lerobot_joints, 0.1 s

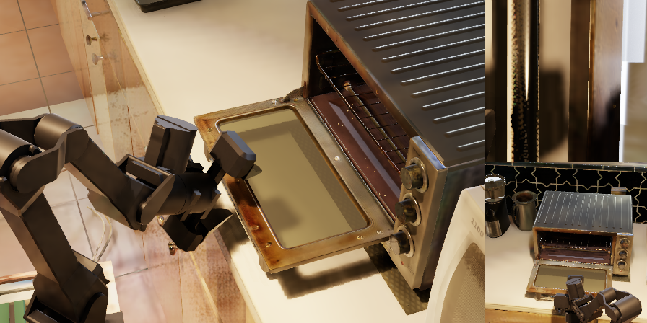R joints 44 78 16 31 13 -71, 268 200 63, 76 41 -51, 54 7 84, 84. Camera 73 -652 902, 17 73 -67, 97 -23 0
{"j1.pos": 43.6, "j2.pos": 78.2, "j3.pos": 15.6, "j4.pos": 30.9, "j5.pos": 13.2, "j6.pos": -71.1, "grip.pos": 98}

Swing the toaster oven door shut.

{"j1.pos": 42.7, "j2.pos": 82.2, "j3.pos": 17.0, "j4.pos": 33.7, "j5.pos": 12.4, "j6.pos": -71.7, "grip.pos": 98}
